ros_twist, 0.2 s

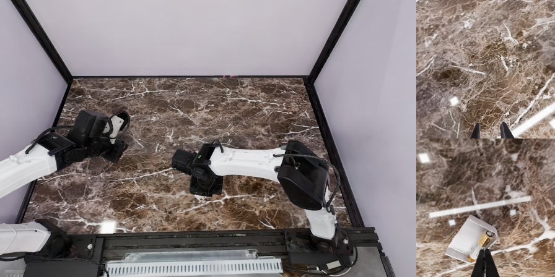R 165 -51 31, -1 -2 -100, -16 -99 2, 0. L 294 226 136, 50 -29 -81, -50 -87 0, 21. Camera -114 -30 838, 52 -3 -85, -3 -100 2

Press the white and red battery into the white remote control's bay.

right_twist: {linear: {x: 0.000, y: 0.000, z: 0.000}, angular: {x: 0.00, y: 0.00, z: 0.00}}
right_gripper: {position: 0.000}
left_twist: {linear: {x: 0.000, y: 0.000, z: 0.000}, angular: {x: 0.00, y: 0.00, z: 0.00}}
left_gripper: {position: 0.020}
